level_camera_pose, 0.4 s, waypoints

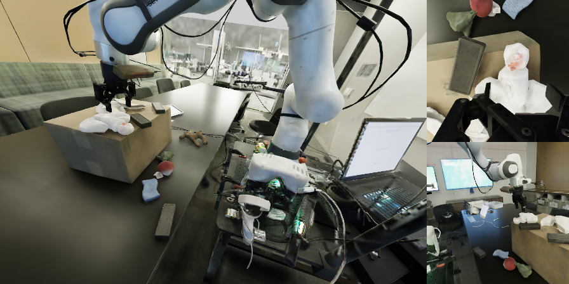R -346 228 526, -12 99 4, -34 0 -94, 81. Camera 595, 8 53 85, 99 -15 0
R413557382488599504466500406081

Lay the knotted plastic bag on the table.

R411576382486599504464499407082
